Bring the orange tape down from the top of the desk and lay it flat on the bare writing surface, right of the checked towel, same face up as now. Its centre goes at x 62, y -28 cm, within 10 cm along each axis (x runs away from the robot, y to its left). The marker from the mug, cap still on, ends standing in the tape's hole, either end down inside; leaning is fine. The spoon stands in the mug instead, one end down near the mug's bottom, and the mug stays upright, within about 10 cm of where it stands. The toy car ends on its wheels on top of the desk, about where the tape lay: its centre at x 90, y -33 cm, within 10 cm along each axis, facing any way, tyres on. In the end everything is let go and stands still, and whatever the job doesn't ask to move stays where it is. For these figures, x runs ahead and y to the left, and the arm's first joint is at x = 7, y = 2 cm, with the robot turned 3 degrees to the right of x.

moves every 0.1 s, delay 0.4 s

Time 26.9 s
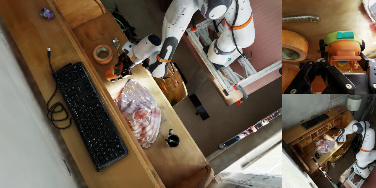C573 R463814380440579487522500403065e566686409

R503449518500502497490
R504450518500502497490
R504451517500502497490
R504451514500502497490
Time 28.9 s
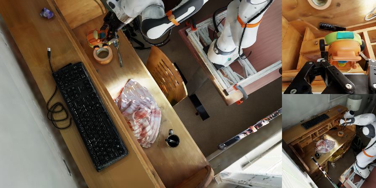C573 R451746399439579489519501402065e600665412

R489455509
R485457506
R480459504499502498490
R472465499499502498490
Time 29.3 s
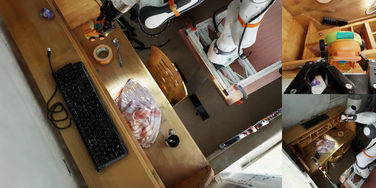C573 R448731403439579490518501402065e602665413

R465470495499502498490
R459479490500502497490
R454486484500502497490
R452494478500502498490
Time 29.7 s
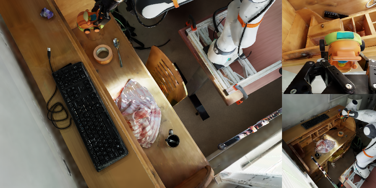C573 R444719404439579490517501401065e601665413

R451500474
R452504472
R453505472
R453504473499502498490
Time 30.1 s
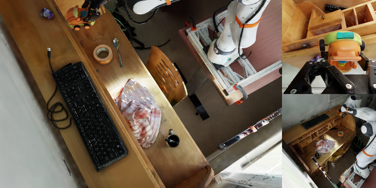C573 R433711401439579492515501401065e591669412

R454503474499502498490
R465502481
R469505484
R474508488
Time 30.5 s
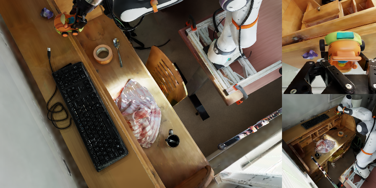C573 R421713393439579492515501401065e578676410

R477509489
R482511491
R486511493
R490510495
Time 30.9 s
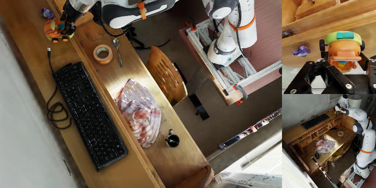C573 R412715388440579492514501401065e568683408

R493508496
R495507496
R496507496
R496507496
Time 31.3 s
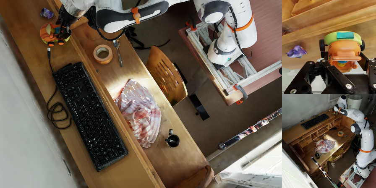C573 R407719386440579492514501401065e564688407

R497506497
R497503497
R498503498
R498503498
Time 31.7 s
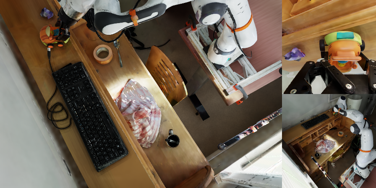C573 R406722386440580492514501401065e562690407

R498503498
R498503498
R498503498
R498503498
R499503498
R500503498
R501503499
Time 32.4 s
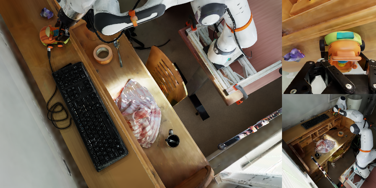C573 R405722385440580492513500401065e561690406

R502503499500500499525
R502503499500500499525
R502503500500500499525
R502501500500500499517
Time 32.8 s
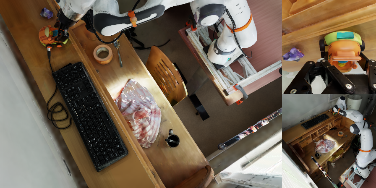C573 R405722385440579492513500401065e561691406

R502497501500500500507
R502495502
R502495502
R502495502
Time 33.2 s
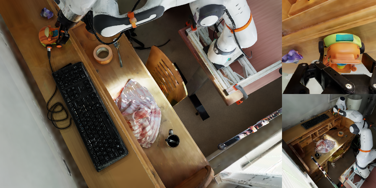C573 R405724384441580492513500401089e560692406

R502496502
R502497502
R502499502
R502501502
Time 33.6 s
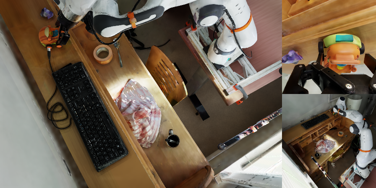C573 R405724384441580492513500401089e560692406

R502502501
R502502501
R502502500
R502502500
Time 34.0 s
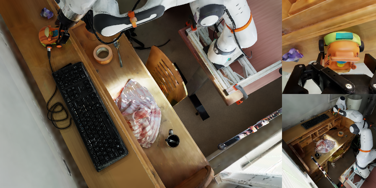C573 R405723385440580492513500401089e561691406

hold
hold
hold
hold
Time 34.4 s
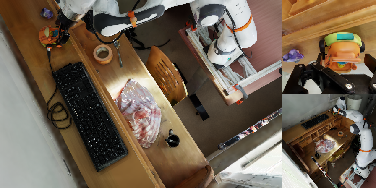C573 R405723385440580492513500401089e561691406

hold
hold
hold
R506491500
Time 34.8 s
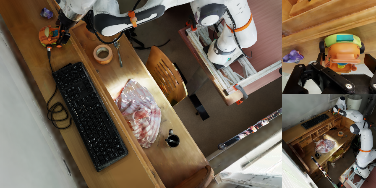C573 R405723385441580492513500401089e561690406

R514482501
R523473503
R531468503
R540473504500500497491
R546480504501500495491
R551493503501500493493
R553503503501500492500
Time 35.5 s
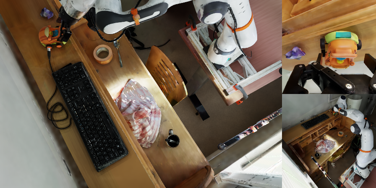C573 R408718385440580492513500401089e564687407

R554511501501500491494
R554514500501500490494
R554513499501500490490
R553512499501500490495
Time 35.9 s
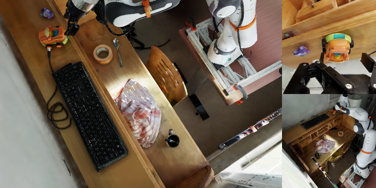C573 R421711387443582493513500401080e575678408

R553511499501501491490
R552510499501501491495
R552510499501501491490
R552510499501501491495
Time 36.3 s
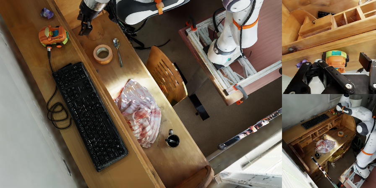C573 R434715388451587494514501401071e584672409

R551509498501501492489
R549508498501501492494
R536505497501501494495
R531504498501500495491
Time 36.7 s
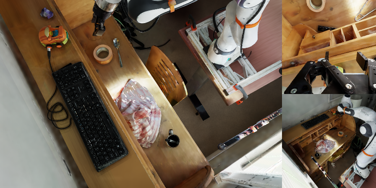C573 R450718389461592495513500401058e595667410

R526504498500500496490
R524504498500501496492
R521503497500501497500
R518501496500501497500
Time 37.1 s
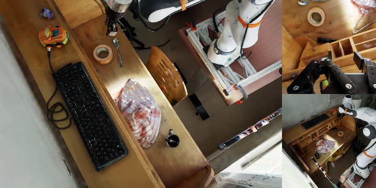C573 R462721389467594496513500401051e602665411

R515500495
R512499495500500498500
R510499495
R509498495500500498500
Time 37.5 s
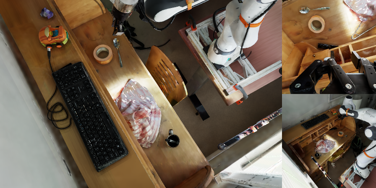C573 R469723390471596496513500401042e607664412

R509498495
R506498494
R503497494
R501497494
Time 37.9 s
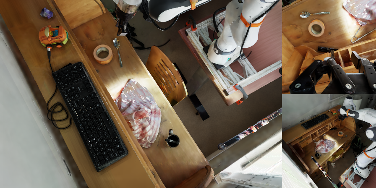C573 R473724390473596497513500401042e610663412

R500496495
R499496495
R498496494
R498496495
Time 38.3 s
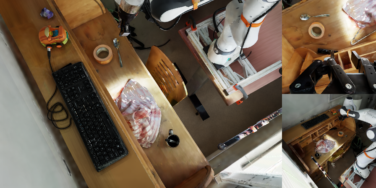C573 R475724390474597497513500401042e611663412

R498497496
R497497498
R497497499
R497498500
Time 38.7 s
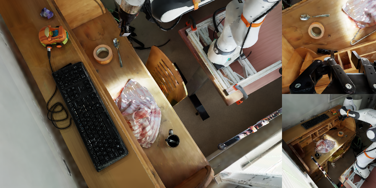C573 R476724389474596497513500401042e612663412

R498500500
R498501500
R498502500
R498502500
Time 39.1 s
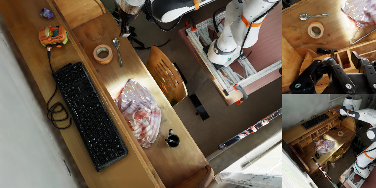C573 R476723389474596497513500401042e612663412

R498501500
R498501500
hold
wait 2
R500502496500501499500e497500499
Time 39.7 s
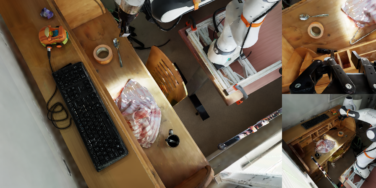C573 R475723389474596497513500401042e611663412

R499509484e493501497
R499520465500502497500e486503494
R500534443500503496500e479504489
R502547423501504495500e472507484
R506558407501505495500e466509480
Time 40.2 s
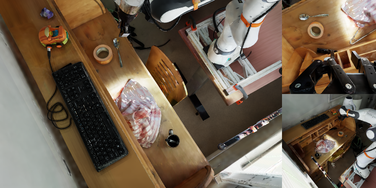C573 R475723388474597497513500401042e610663412

R512566395501505495500e463512475
R521572386501506495500e461515471
R532576381501506495500e462518466
R523553417501504497500e473514475
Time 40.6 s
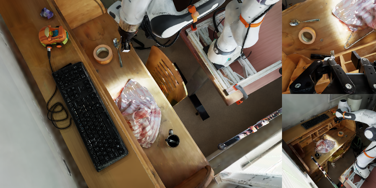C573 R478733371480598497509499400042e605664409

R531554418501504497500e475516473
R541555416500505497500e477517471
R558563405500506497500e478520466
R571568400500506496500e480523462
